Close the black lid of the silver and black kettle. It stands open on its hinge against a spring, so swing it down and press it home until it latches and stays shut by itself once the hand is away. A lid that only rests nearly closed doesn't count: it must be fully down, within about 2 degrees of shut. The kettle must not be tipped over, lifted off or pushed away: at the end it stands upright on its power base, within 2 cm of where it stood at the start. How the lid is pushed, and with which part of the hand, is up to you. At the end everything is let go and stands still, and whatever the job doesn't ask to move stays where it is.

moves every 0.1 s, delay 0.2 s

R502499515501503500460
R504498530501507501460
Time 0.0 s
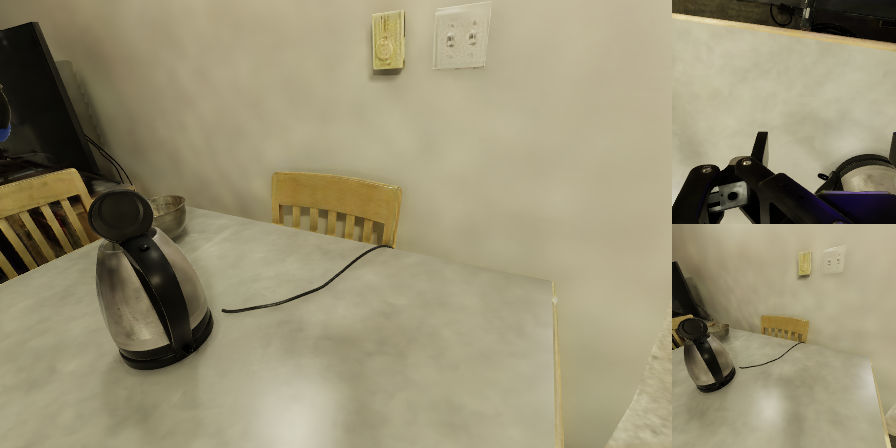C527 R418542300506600492407509535087e346445212

R504499537501507501460
R505499536501507501460
R504497534502508501460
R503497533502507501460
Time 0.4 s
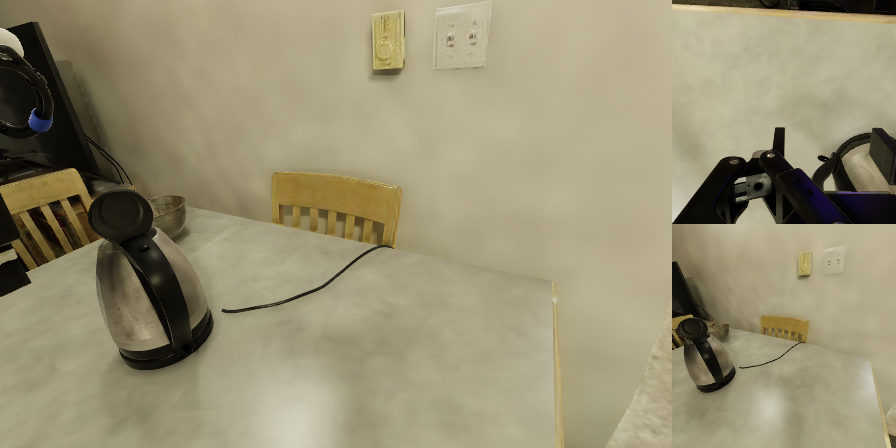C527 R420541312505600494410507544054e352441221

R504498535501507501460
R505498535501507501465
R504497534501507501475
R505498535502507501485
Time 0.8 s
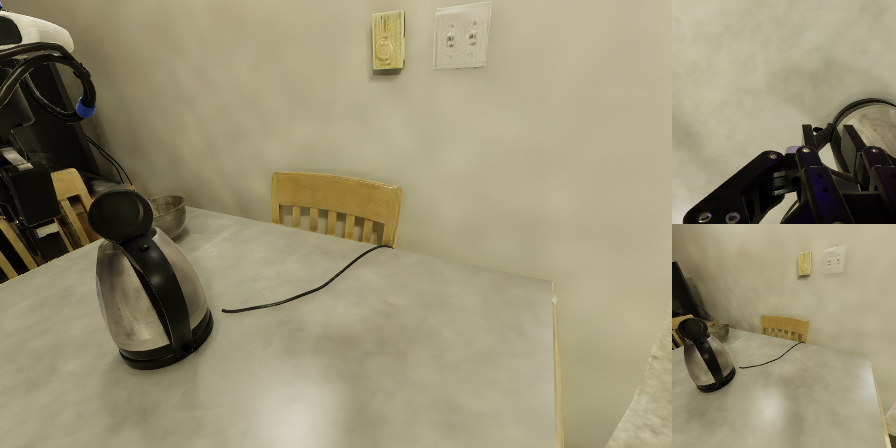C527 R421540326503600496416505554015e358438232

R504498534502507501494
R503498532502507501500
R502498520500504501500
R502499515500503500500
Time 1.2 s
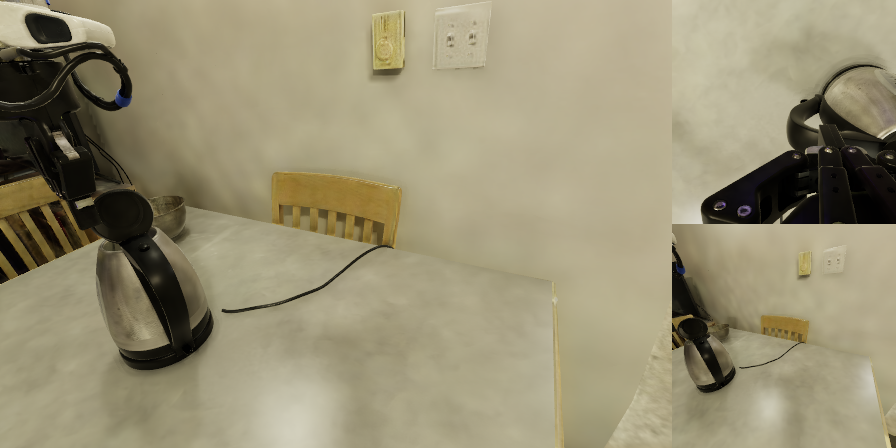C527 R423540340501600498422502562000e363437241

R501498514501503500500
R501499517501503500500
R501500514501503501500
R502499511
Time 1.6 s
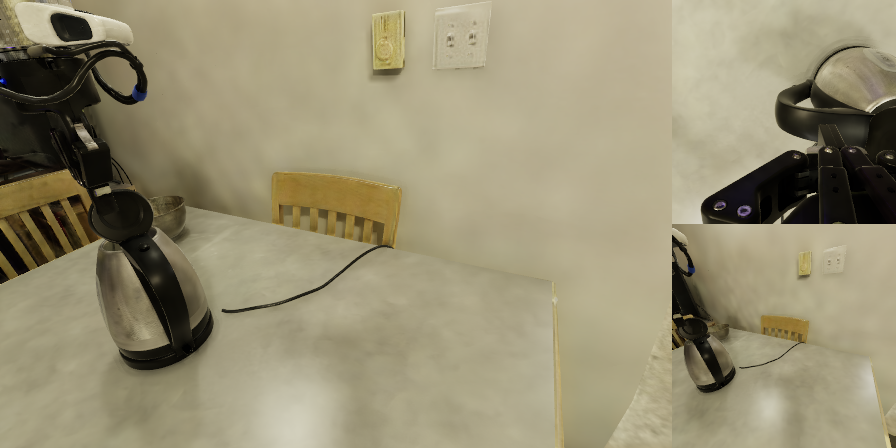C527 R423539346501600499424501566000e366437246

R501499509500502500500
R501499508
R500500508500502500500
R501499507
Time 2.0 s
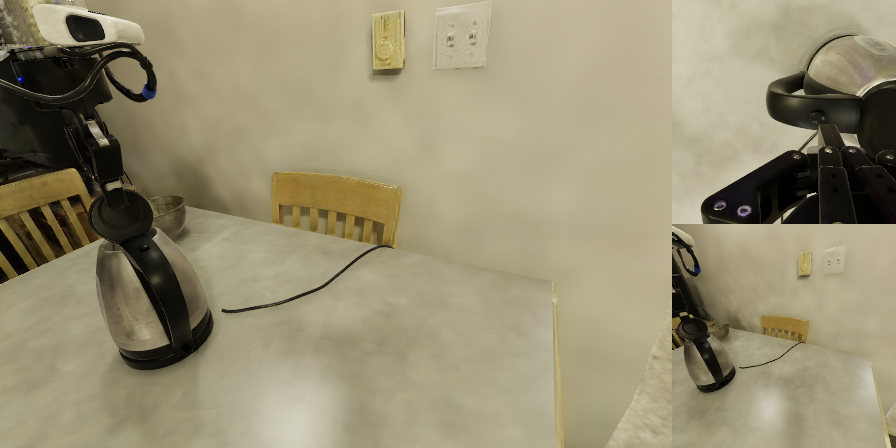C527 R424539349500600499426501568000e367438250

R501499506
R500499504
R500500502
hold
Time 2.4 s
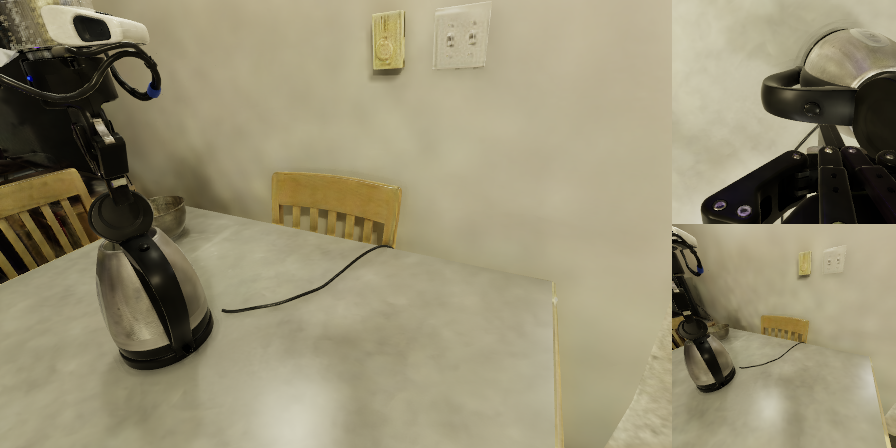C527 R424539352500600500427500569000e368438251

hold
R488504509
R476507518
R479507517
R485509516
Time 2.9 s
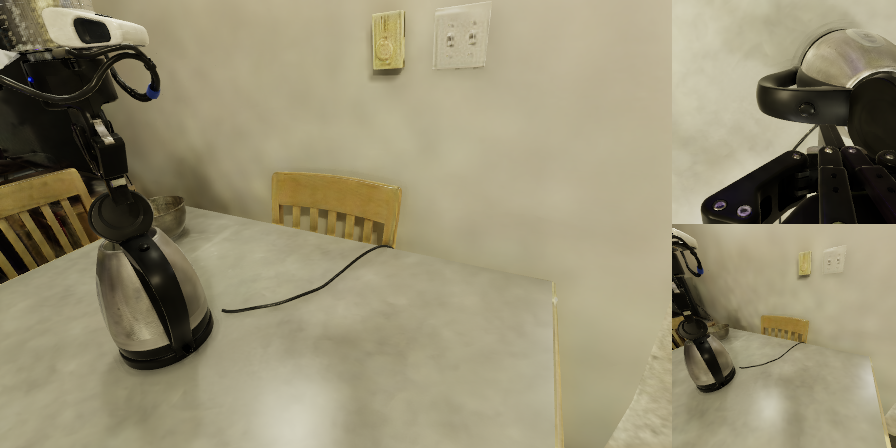C527 R419541355500600499427500569000e368438253

R486512517
R484512518
R485515516
R489518513
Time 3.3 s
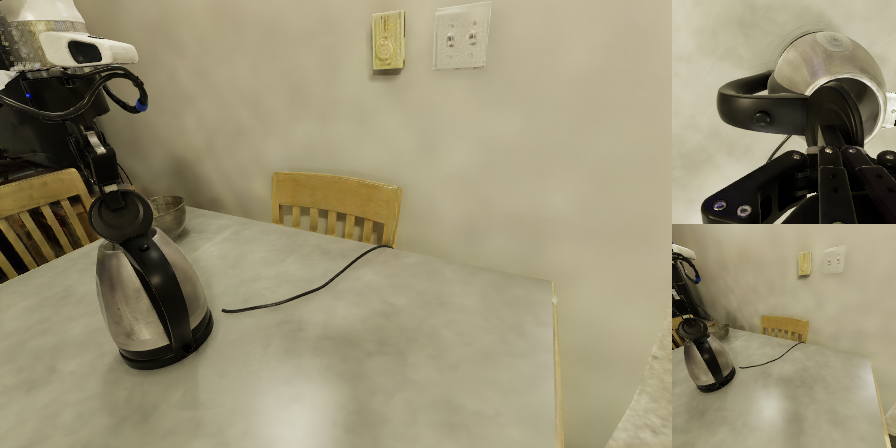C527 R411545362500600499427500569000e369439257

R487524514
R489525512
R497518505
R498514503
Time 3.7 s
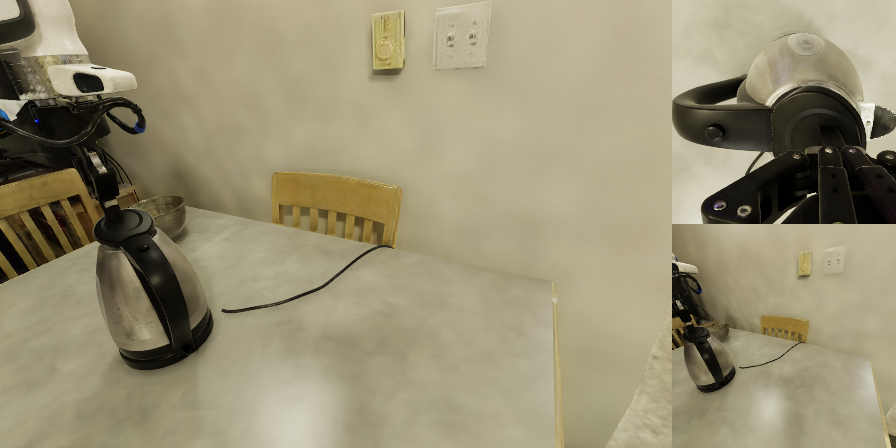C527 R407554366500600499427500569000e371440262

R499510502
R500509501
R501506500
R501505500
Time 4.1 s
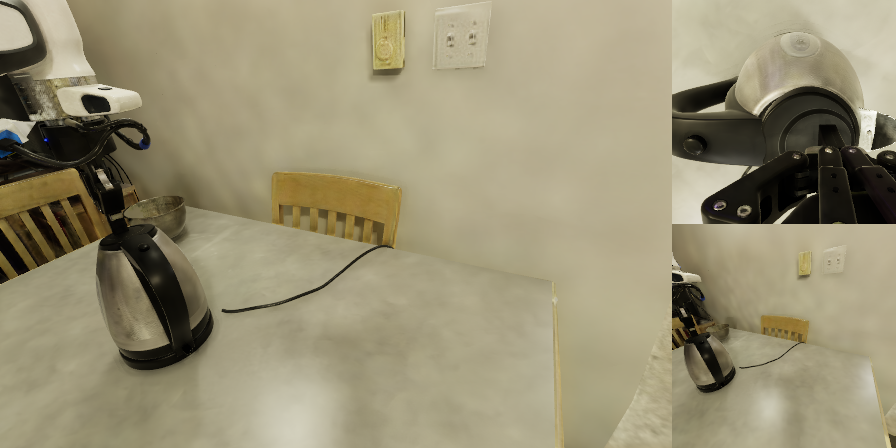C527 R406558367500600500427500569000e372441265

R500491500
R500478500
R501457499500501500540
R501446497500501500540
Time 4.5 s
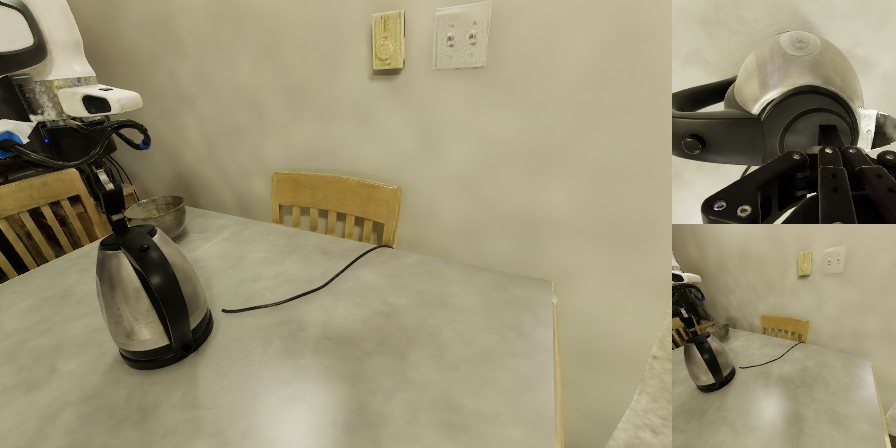C527 R407555367500600500427500569000e371440263

R502446496500500501540
R503451496499499501540
R503473498499500501540
R501492499500500500540
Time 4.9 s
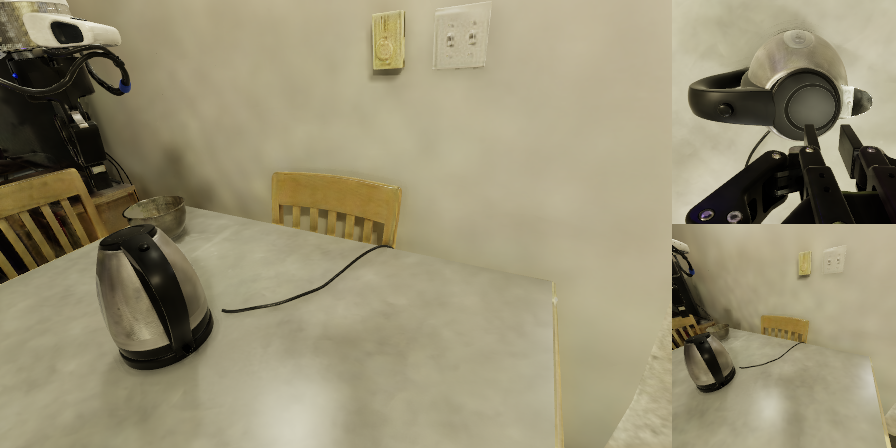C527 R407533366500600500428500569030e368438257

R500505500500500500540
R500502500500500500538
R500498501500500500529
R500499500500500500520
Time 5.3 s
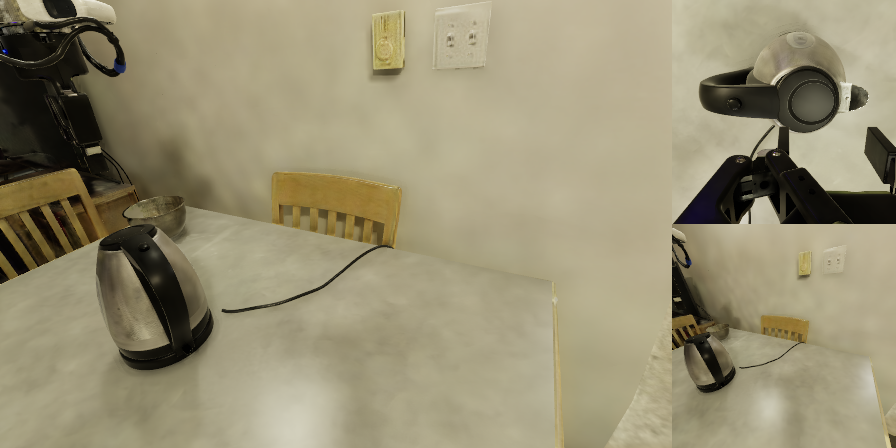C527 R408531366500600500428500569067e368438256

R500500500500500500510
hold
hold
hold
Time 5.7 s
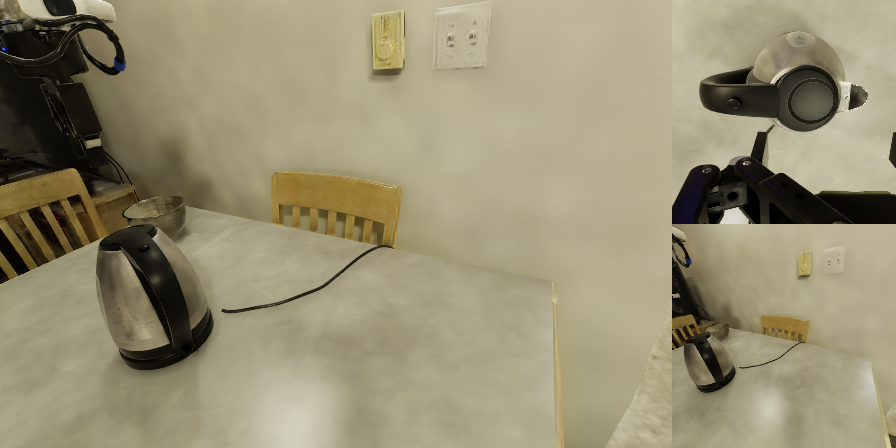C527 R408531366500600500428500569087e368438256

hold
hold
hold
hold
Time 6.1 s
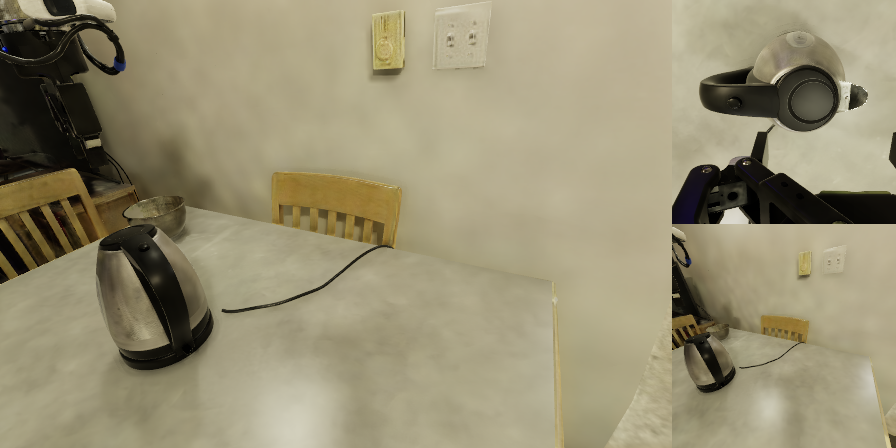C527 R408531366500600500428500569087e368438256

hold
hold
hold
hold
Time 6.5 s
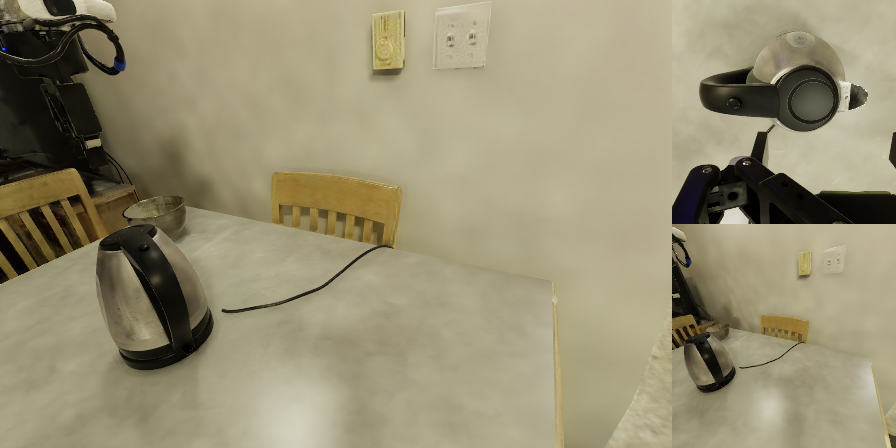C527 R408531366500600500428500569087e368438256

hold
hold
hold
hold
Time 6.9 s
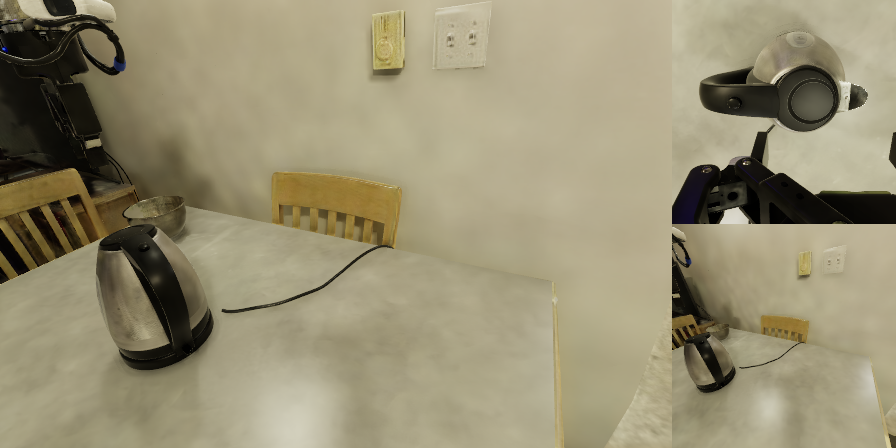C527 R408531366500600500428500569087e368438256

done
